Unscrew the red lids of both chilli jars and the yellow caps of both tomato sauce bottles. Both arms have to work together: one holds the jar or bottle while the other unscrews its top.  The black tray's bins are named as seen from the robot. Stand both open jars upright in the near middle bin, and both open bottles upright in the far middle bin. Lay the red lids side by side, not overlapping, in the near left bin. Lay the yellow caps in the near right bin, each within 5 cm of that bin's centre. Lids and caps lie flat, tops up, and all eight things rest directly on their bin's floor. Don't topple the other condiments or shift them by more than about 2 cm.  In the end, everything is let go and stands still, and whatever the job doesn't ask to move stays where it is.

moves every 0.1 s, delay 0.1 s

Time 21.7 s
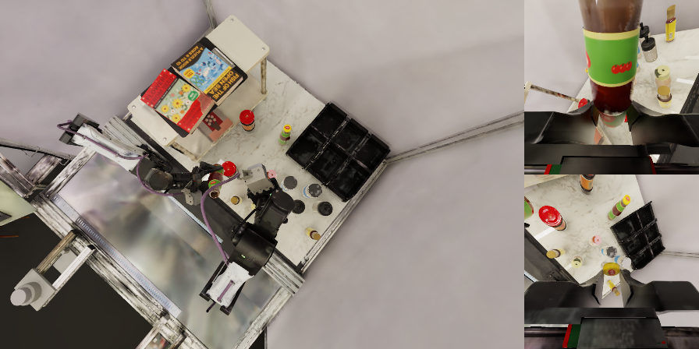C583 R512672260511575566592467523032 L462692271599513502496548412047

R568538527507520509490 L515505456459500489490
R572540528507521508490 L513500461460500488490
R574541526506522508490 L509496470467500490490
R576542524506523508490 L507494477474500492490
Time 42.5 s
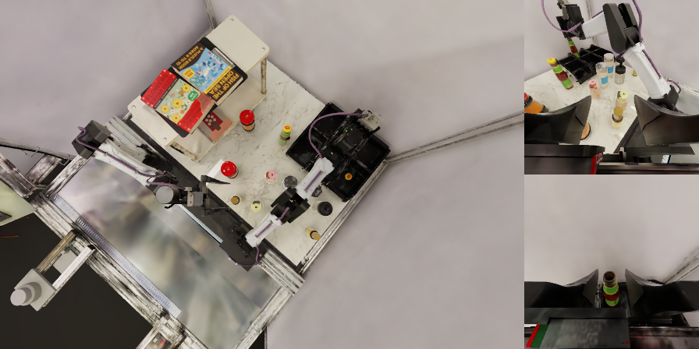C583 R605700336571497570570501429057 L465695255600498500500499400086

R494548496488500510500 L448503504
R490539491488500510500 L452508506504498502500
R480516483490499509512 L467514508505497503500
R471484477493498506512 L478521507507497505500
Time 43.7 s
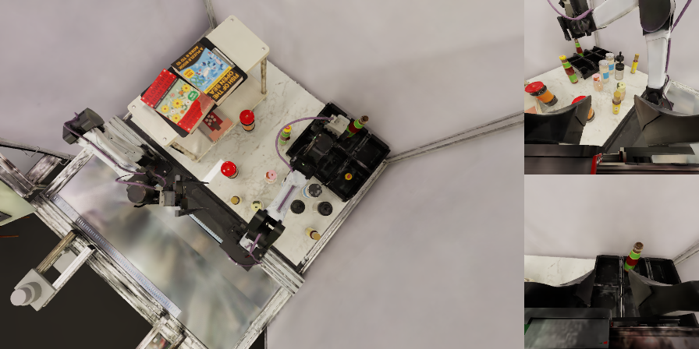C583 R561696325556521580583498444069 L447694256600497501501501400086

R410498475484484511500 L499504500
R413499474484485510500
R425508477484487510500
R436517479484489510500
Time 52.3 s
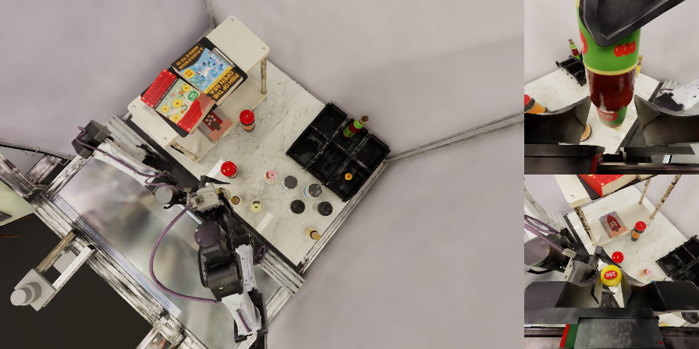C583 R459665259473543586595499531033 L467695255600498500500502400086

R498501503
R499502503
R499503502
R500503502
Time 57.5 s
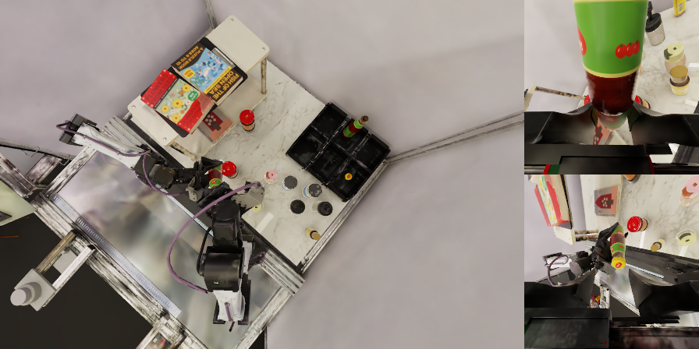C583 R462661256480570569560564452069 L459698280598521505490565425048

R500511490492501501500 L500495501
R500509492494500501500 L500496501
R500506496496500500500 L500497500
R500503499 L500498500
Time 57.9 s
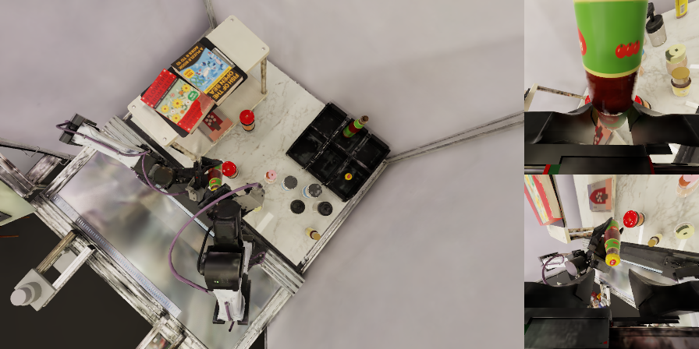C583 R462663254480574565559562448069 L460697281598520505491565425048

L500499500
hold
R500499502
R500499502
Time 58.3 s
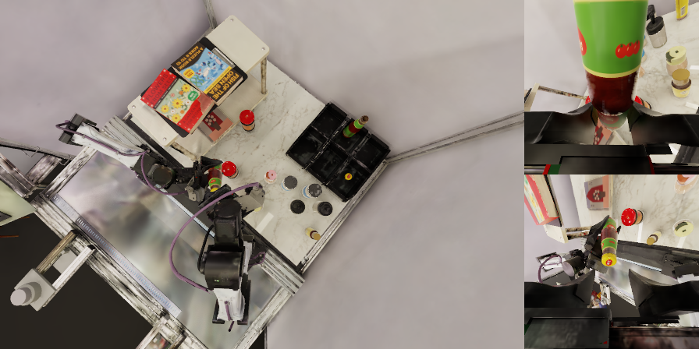C583 R462664253480575563559561447069 L460696281598520506491565424048

R501498502 L500502499
R501499502 L500502499
R501498502 L500502499
R500498501 L500502499
R500497500 L500502500
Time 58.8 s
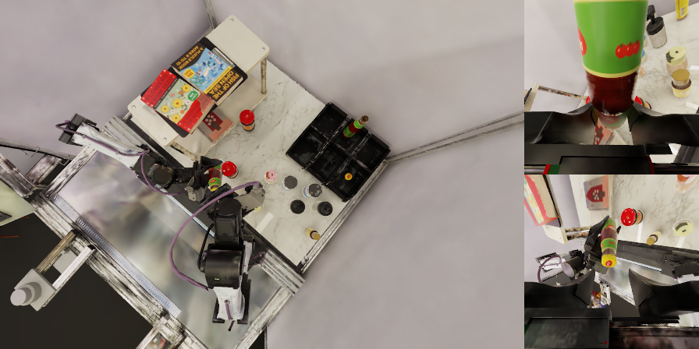C583 R462664254480575563559561447069 L460696281598520506491565424048

R500497500 L500502500
R498502506500500499500 L500502499
R495506511498501498500 L500502499
R494511514 L500502500
R496515517 L500502500
R500513514499503499500
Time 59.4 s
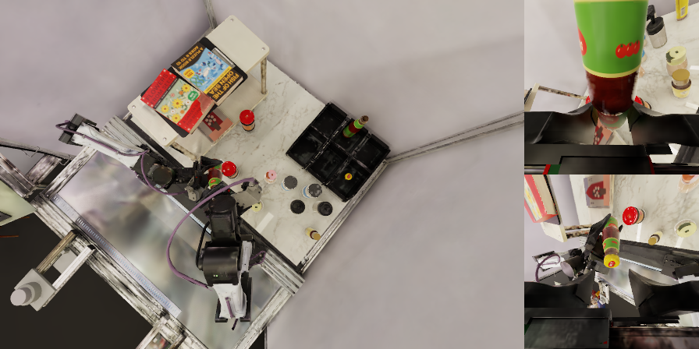C583 R460666256479576561561559447069 L460696281598520506491565424048

R502508509500503499500 L500502500
R502502505
R501502503 L500502499
R501503502501501499460 L500502500
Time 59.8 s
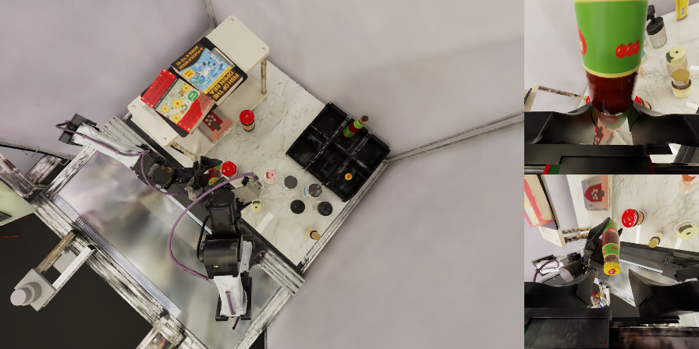C583 R460667258480576561560559446069 L460696281598520506491565424048

R501503501500501499460 L500502500
R501503501500501500460
R500500501501500500484
R500500501501500500486
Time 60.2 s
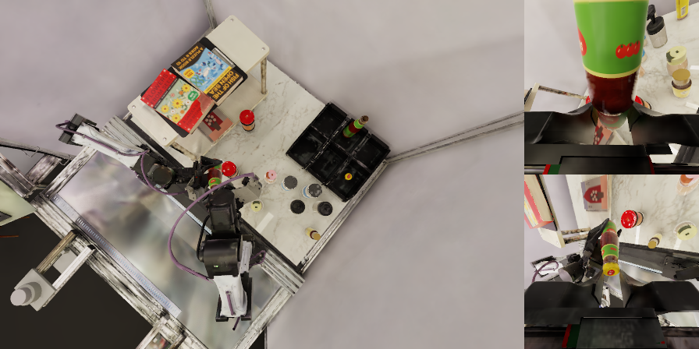C583 R460668258481576562560559446032 L460696281598520506491565424048

R500500501500500500486
R500500501500500500486
R500500501501496497490
R500500501502491493490
R499499501505481484490
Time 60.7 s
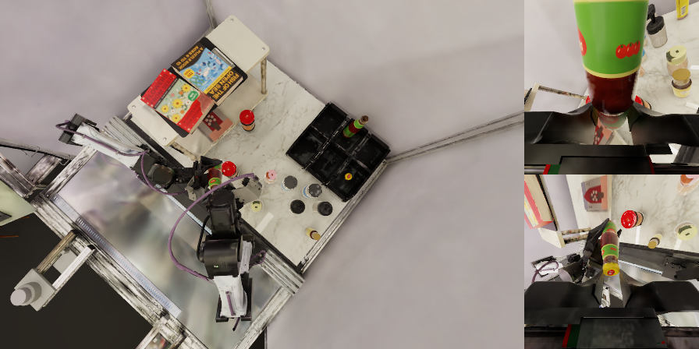C583 R460668258481576562561559446032 L460696281598520506491565424048

R499499501508471476490
R499498501510463469490
R500499501510460466490
R500498500510458465490
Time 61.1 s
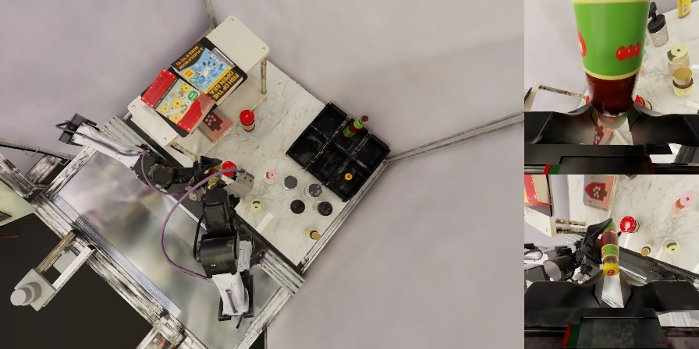C583 R460668258482576562585544470032 L459696281598520507492565425048

R501498500510458465490
R501498500510457465490
R501499500510457465490
R501499500511457465490
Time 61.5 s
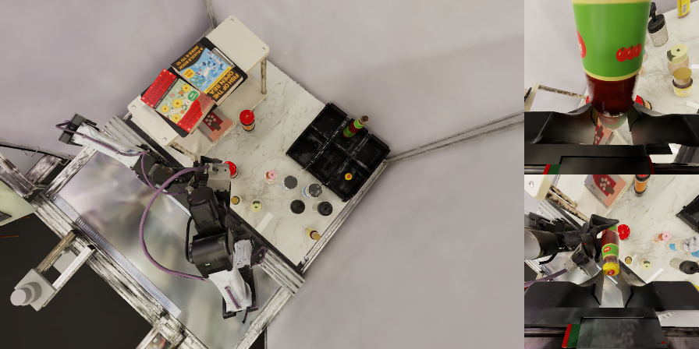C583 R459668258482576562598519505032 L459696281598520506491565425048

R501499500510458465490
R501498500511458465490
R501499500510458465490
R501499500510458465490
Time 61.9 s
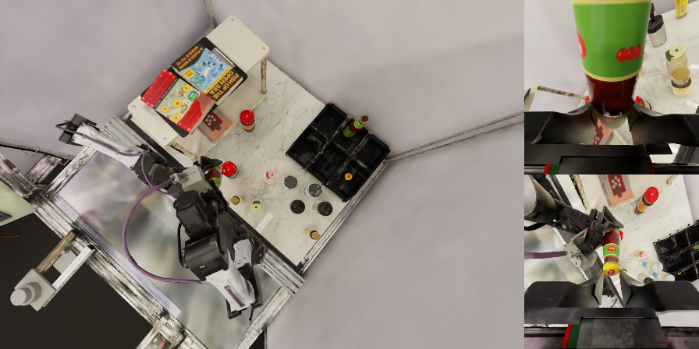C583 R458668257482576562586481548032 L460696281598521505491565425048

R501500501510458465490
R501501501510459465490
R501502502510459465490
R501502503509464468490
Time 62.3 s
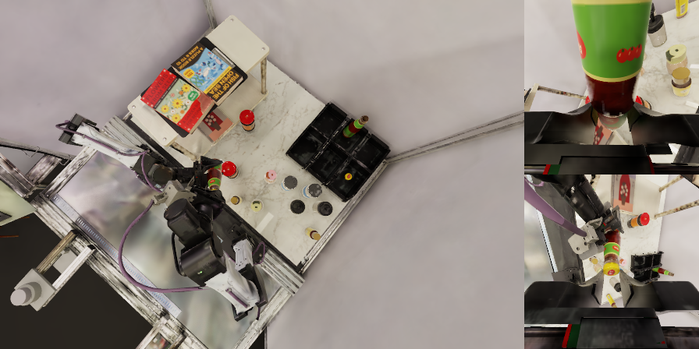C583 R458668256481576563551453572032 L459697281598521506491565425048

R501502503507468471490
R502497498505477479490
R504491494503484484490
R505487491504490491490
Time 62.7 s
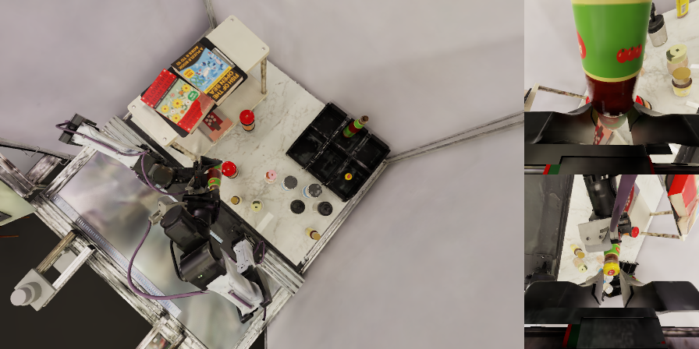C583 R458667256481576563520440578032 L460696281598520506491565425048

R507485488505493496490
R507489490503496498490 L499503500
R506492492502498498490 L499504501
R505495494 L499504501
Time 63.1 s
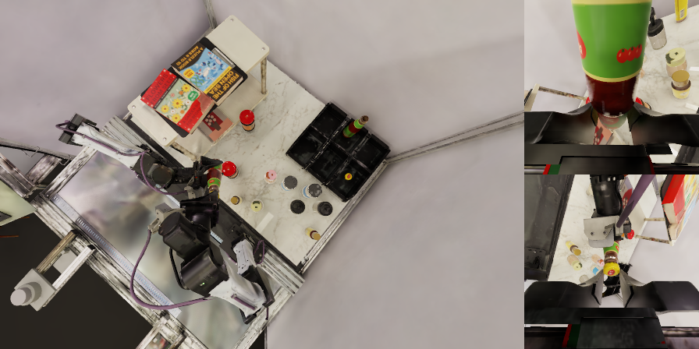C583 R459664254480573565515437576032 L460695281598519505492565424048

R505498495 L499504501
R505499496 L499504501
R506499496 L499504501
R505499497 L499504501
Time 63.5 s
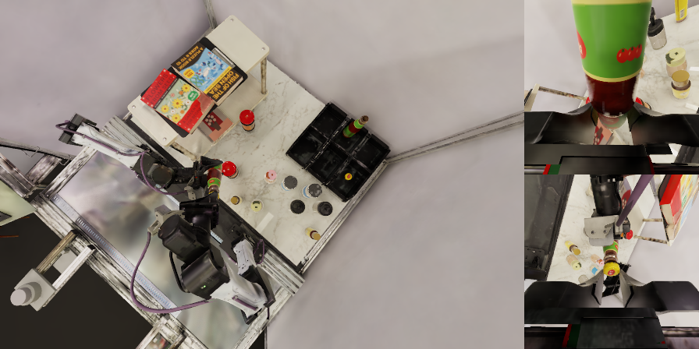C583 R459664253480573565514436576032 L460695281598519505492565424048

R503499498 L499503501
L499503501
L499503501
L499502500
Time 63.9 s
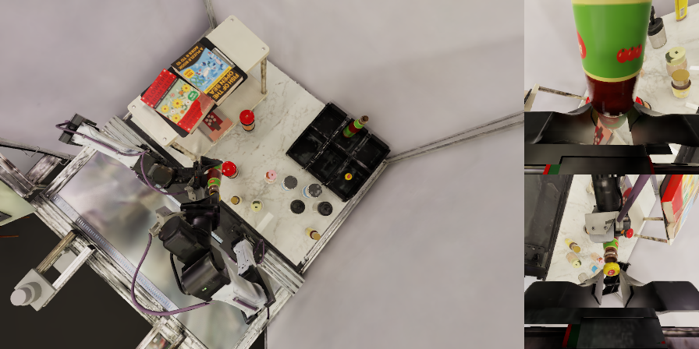C583 R460663253481574565513437576032 L460696281598520505491565424048

hold
hold
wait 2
R506499502500504503490
R512498504500508506490
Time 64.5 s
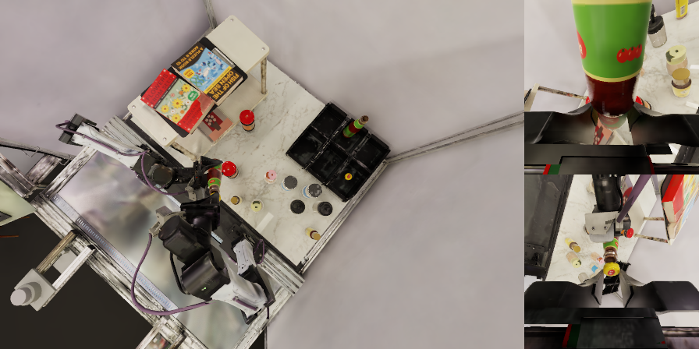C583 R460663253481574564513437576032 L460696281598520506491565425048

R526495509499517512490
R535492511499524518490
R542489514500529523490
R542489516500530526490
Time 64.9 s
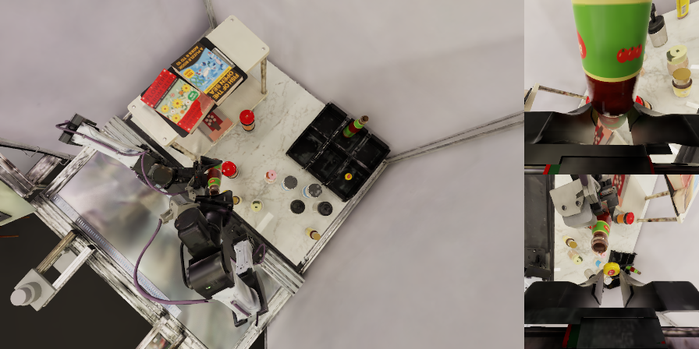C583 R474661255493573568541440569032 L460696281598520506491565425048

R545496519501530528490
R548502520501531529490
R553518521501528527490 L503500494495500498490
R556525523503526525490 L504500488489500497490
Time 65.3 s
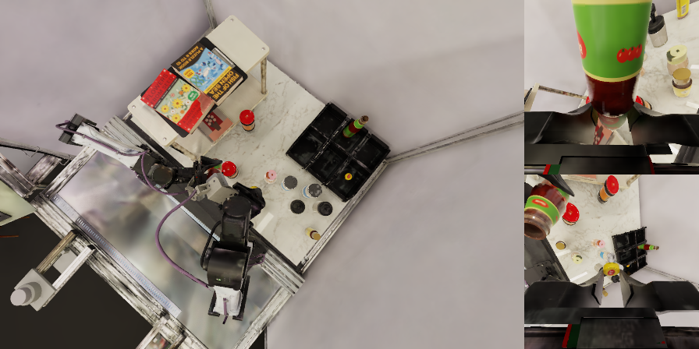C583 R493661259505573568573451547032 L460696281598520506491565425048

R559534522505523520490 L509500474478500493490
R560539523506521517490 L512497461468500489490
R563542525507519514490 L515493452461500486490
R567541526507520512490 L516490451456499484490
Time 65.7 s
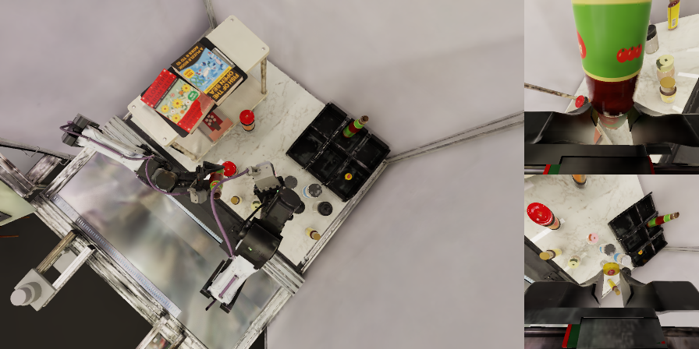C583 R516676261514576563593468518032 L462700272598518502493550414048

R571541526508521510490 L516486456457498484490
R572541526508522510490 L515482461458498483490
R574543524507523509490 L512479470465498485490
R575542523507524509490 L509476478471498486490
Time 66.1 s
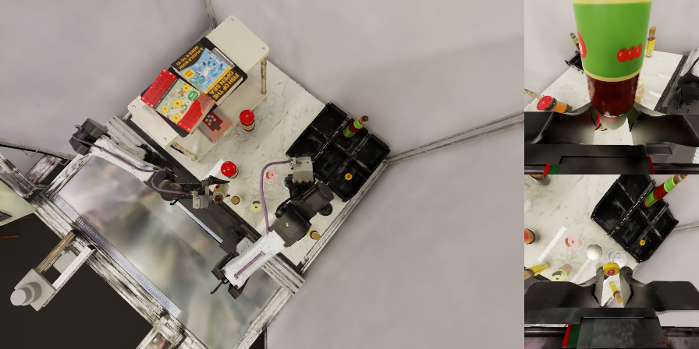C583 R539690266521578559597477495032 L466703260599510500497520402048

R576544521506525509490 L505475487480499489490
R577545517505526509490 L503476493486499491490
R578545515504527508490 L502479495490500493490
R580539515505528506490 L502482495493500494490
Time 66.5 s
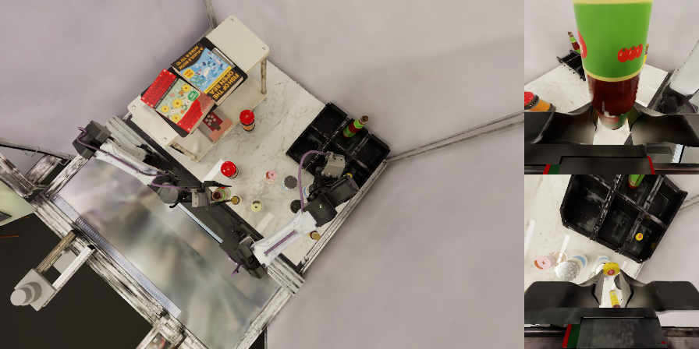C583 R561708270526581552595488471032 L467701258600505501501508400048

R581535515505528504490 L501484495494501495490
R580535514505529505490 L501485495495501495490
R572538510503527506490 L501486495496502496490
R562541506501525507490 L501488496497501497490
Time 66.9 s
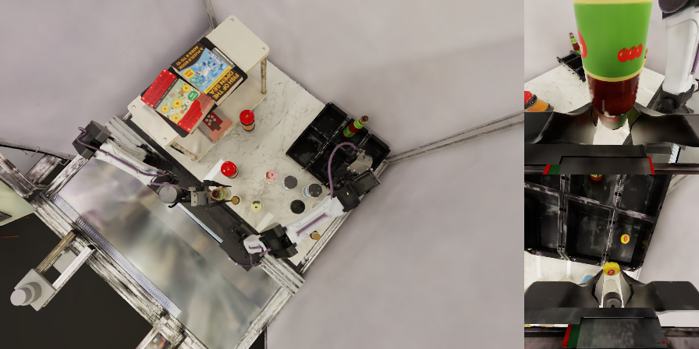C583 R586722275534583545585493448032 L467699257600502501501504400048

R538546498497518510490 L501491497
R517550491494513512490 L500496498
R498548486492508514490
R491544485491505513490 L499502500
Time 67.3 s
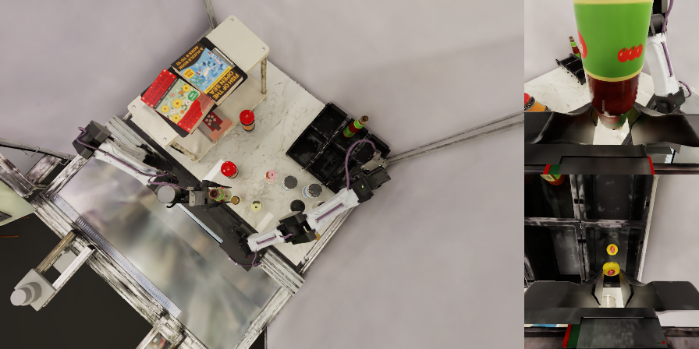C583 R595738275532588536577498437032 L468696257600500501501502400048

R492535488493503511490 L499502500
R494530490495502508490 L499502500
R495524492496502507490 L499502500
R496520493497502505490 L499502500
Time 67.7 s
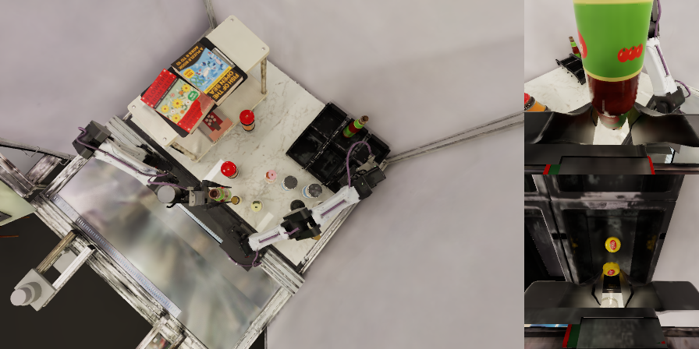C583 R594748273525592529577499436032 L468696257600500501501502400048

R496514494498501504490 L499502500
R497509495499501504490 L500502500
R497506495500501503490 L500502501
R497506496500501503490 L500502501
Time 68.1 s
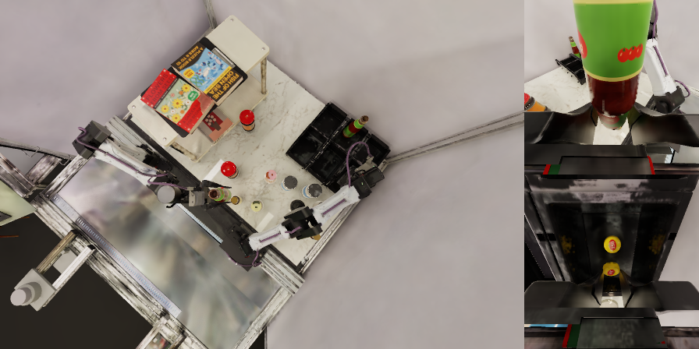C583 R594750272524593528577499436032 L468696256600500501501502400048

R497505496500501503490 L500502501
R497505496500501503490 L500502501
R497505496500501503490 L500502501
R497504496 L500502501
R497504497 L500502501
R497503499
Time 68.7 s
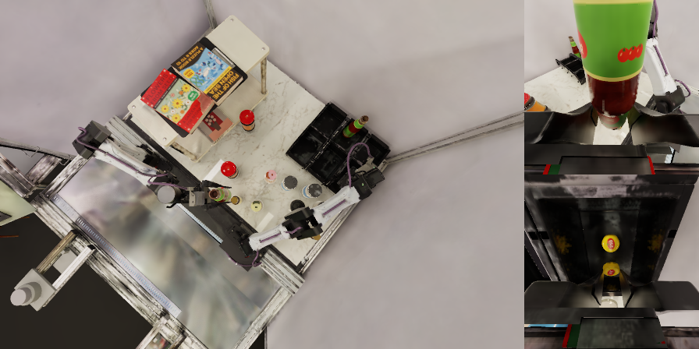C583 R594751271523593527576500435032 L468697256600501501501502400048

R497503501
R497502501
R497502501
R498501502
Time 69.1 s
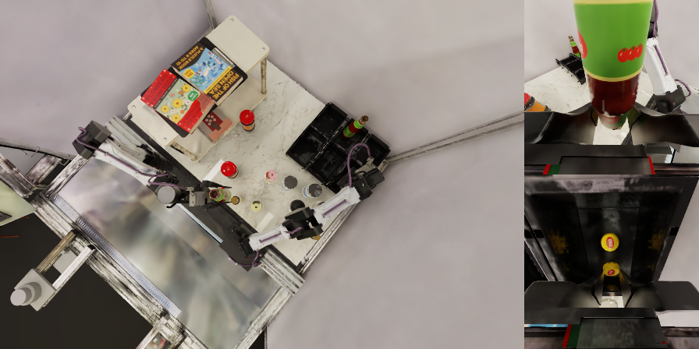C583 R593751270523594526576500435032 L468697256600501501501502400048

R498500502
R499499502
R499499502
R499499502
R500499502
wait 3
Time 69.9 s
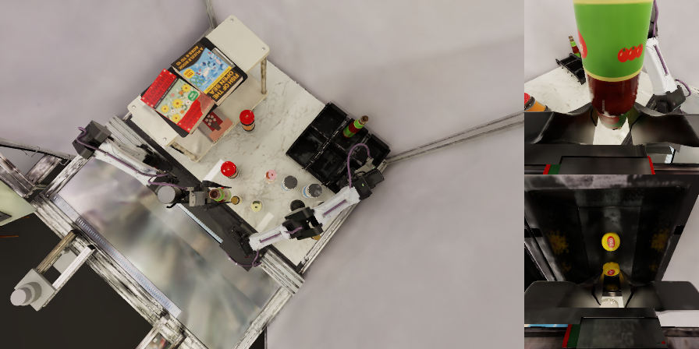C583 R593752270522594527576501435032 L468697256600501501501502400048

R501498501500500499514
R501498500500500499510
R501498500500500499508
R501498500
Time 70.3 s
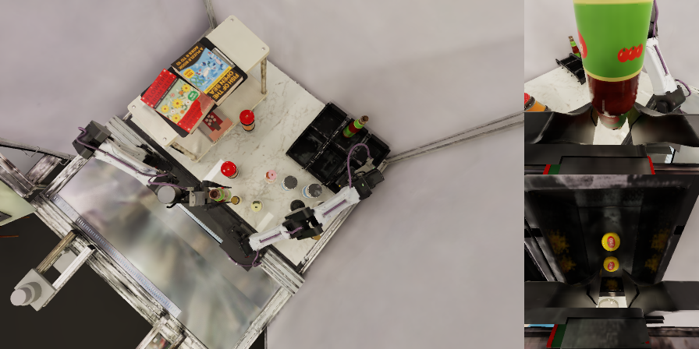C583 R593752270522594527576501435042 L468697256600501501501502400048

R502489501501500498500
R503481502503500497500
R506461506507501492500
R510441510511501488500
R511424514514500484500
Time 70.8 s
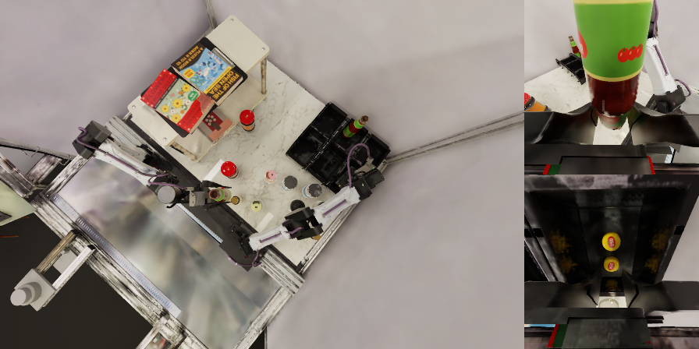C583 R593750271523593528575501434041 L468697256600501501501502400048

R513413516516500481500
R498415512516497484500
R482424506515495488500
R462429500515491492500
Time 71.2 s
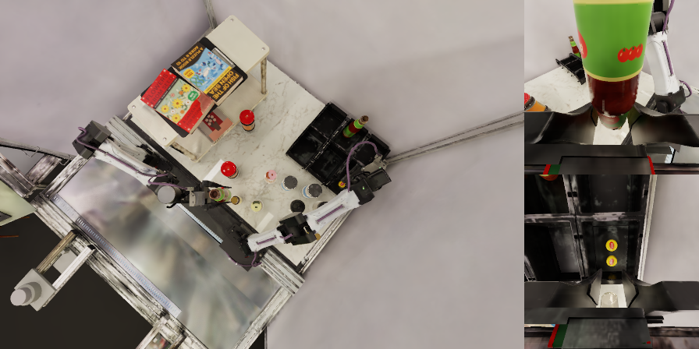C583 R593730273534586539576500435041 L468697256600501501501502400048

R451427498515489493500
R445423498517487491516
R442421498518486490516
R438425496518486490512
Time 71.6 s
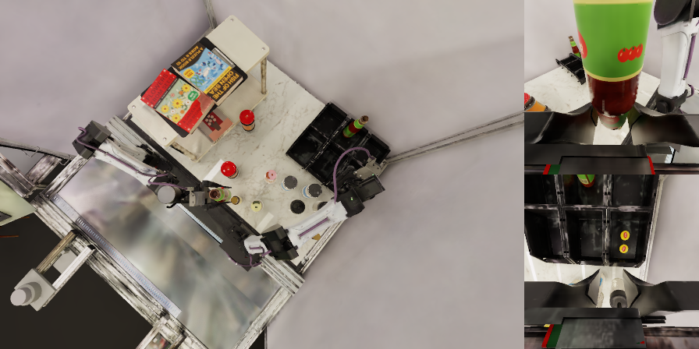C583 R578714271532580550580505441051 L468697256600501501501502400048

R437429496519486489500
R434436497519487489500
R432439497519488489500
R431440499520488489500
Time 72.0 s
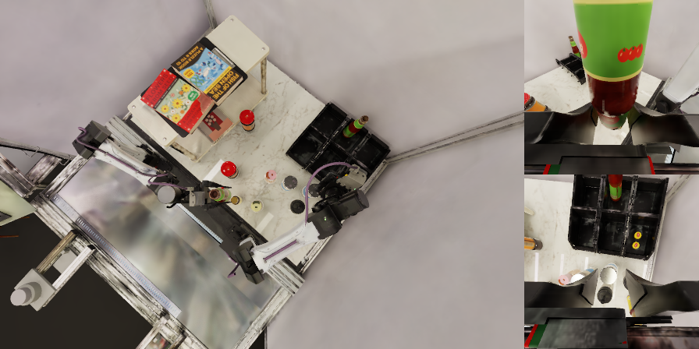C583 R555693267532567567587507451057 L468697256600501501501502400048

R430440498520489489500
R430442497520490490500
R430443497520490490500
R430444496520491491500
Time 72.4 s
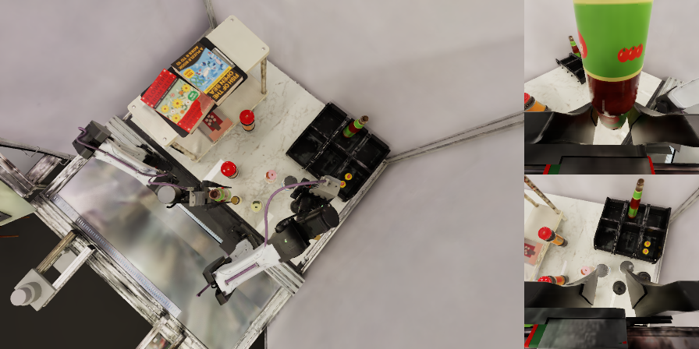C583 R536678265532552579591506459057 L468697256600501501501502400048

R431446495520491492500
R432447495519491493500
R433448494519492493500
R432452493518490494500
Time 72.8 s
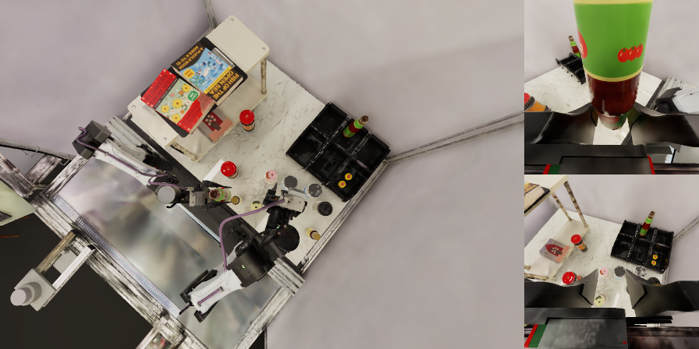C583 R509660262524531592596504473057 L468697256600501501501502400048

R434453491517490494500
R438460489515487495500
R441466488513485496500
R447478488509483498500
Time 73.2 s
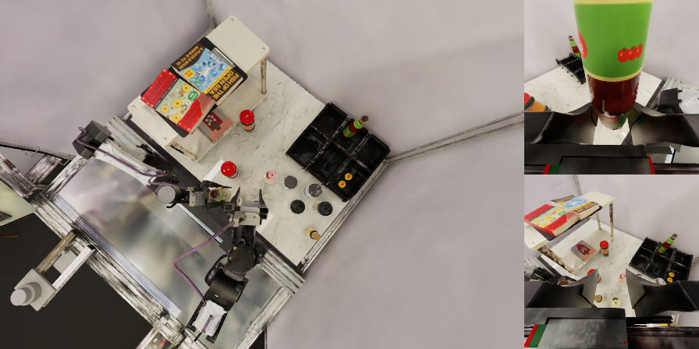C583 R482651259502518598600501498057 L468697256600501501501502400048

R448485488507480499500
R459489489506483500500
R468492491505486500500
R481494496504492500500
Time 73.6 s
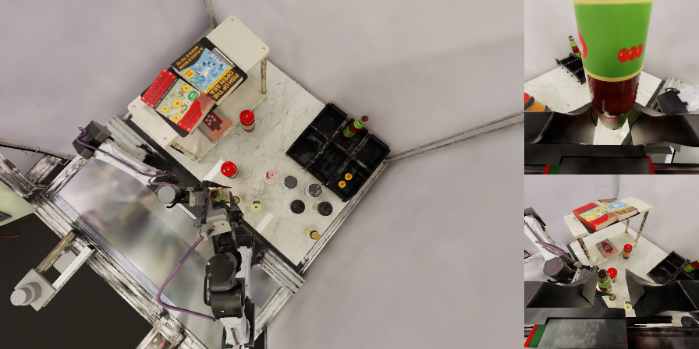C583 R463649255474515595596500527057 L468697256600501501501502400048

R489495500503495500500
R498494503504500501500
R502493504504502501500
R502493504504502501500
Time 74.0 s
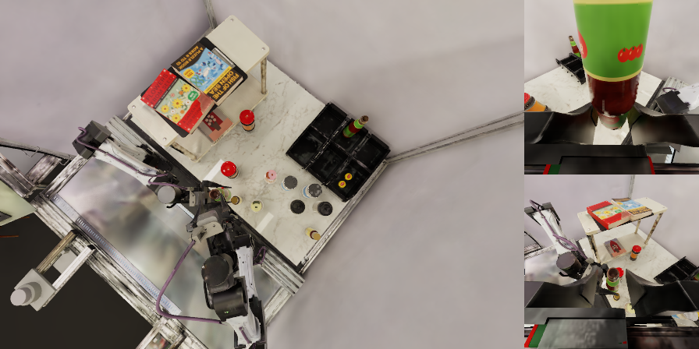C583 R460651254468516593594500533057 L468697256600501501501502400048

R503490503505503501500
R503489503505503501500
R503489503505503501500
R503490503504503501500
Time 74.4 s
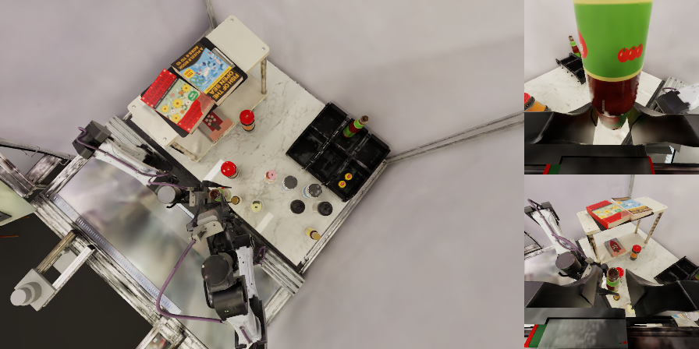C583 R460650254468515594595500532057 L468697256600501501501502400048

R503493502503502501500
R502495501
R501497500
hold
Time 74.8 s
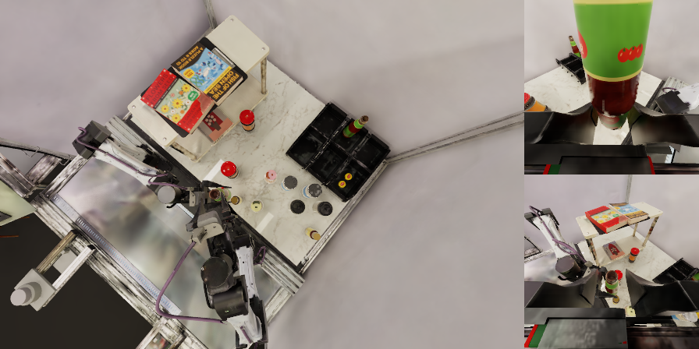C583 R460648255470512595595500530057 L468697256600501501501502400048

hold
hold
hold
hold
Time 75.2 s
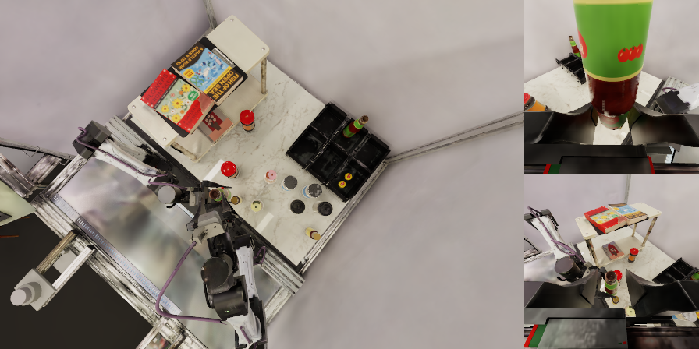C583 R461648255471512595596500529057 L468697256600501501501502400048

hold
hold
hold
hold
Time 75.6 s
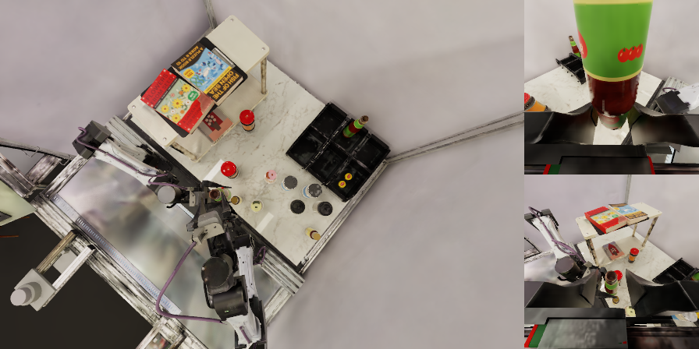C583 R461648255470512595595500530057 L468697256600501501501502400048

hold
R499507502
R498513504
R497526507
R496536510
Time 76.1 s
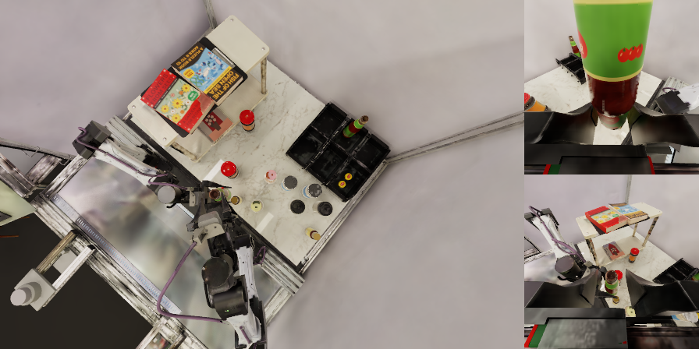C583 R460651255469512594595500531057 L468697256600501501501502400048

R496538511
R497534511
R498522510503501500500
R499516509503501500500
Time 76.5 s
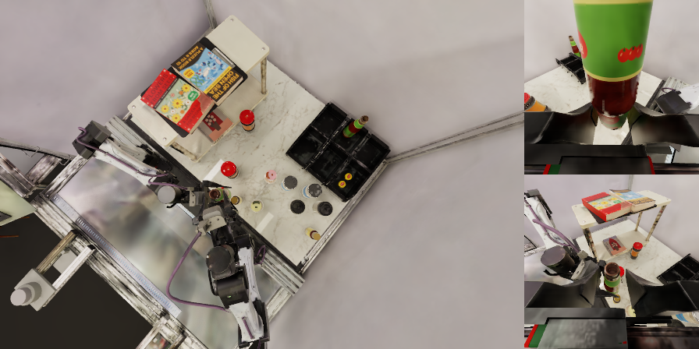C583 R460663257469514594595500531057 L468697256600501501501502400048

R498509507
R498505505
R498502503501499500460
R498502503501499500460
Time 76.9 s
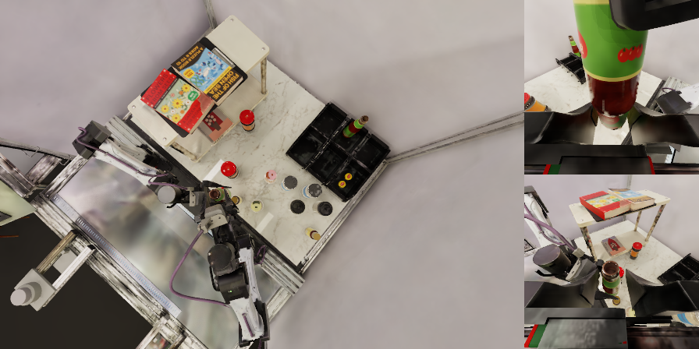C583 R460664258470512595595500530051 L468697256600501501501502400048

R498504503500499500470
R498504503500500500485
R498504503500500500485
R499504502499500499485
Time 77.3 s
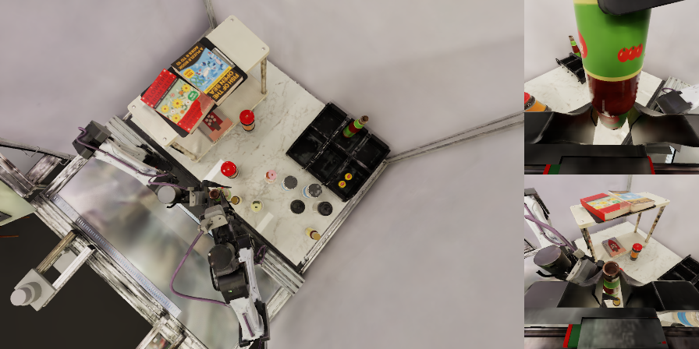C583 R459664258470511595595500531031 L468697257600501501501502400048

R499499502 L500502499500501500539
R500494501 L500506498500501500539
R506487501499503500490 L500511499500501500533
R512467499505506501490 L499524499504501505500
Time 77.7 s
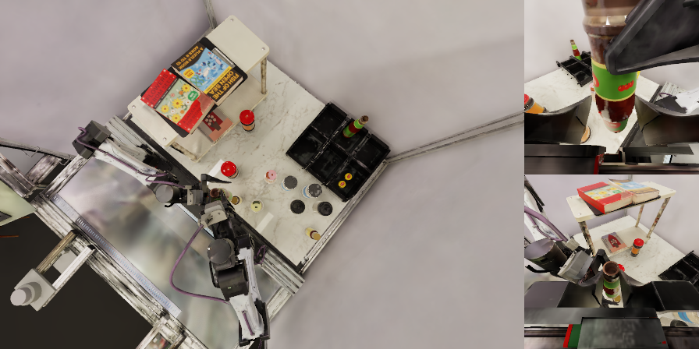C583 R459672259470523593595500531031 L468692256600494502501497400086

R531453497512514502490 L499531500506501508500
R548444496517522503490 L498537499508501510500
R559447499518525502490 L498540499508501511500
R558454500516523500490 L498540499509501511500
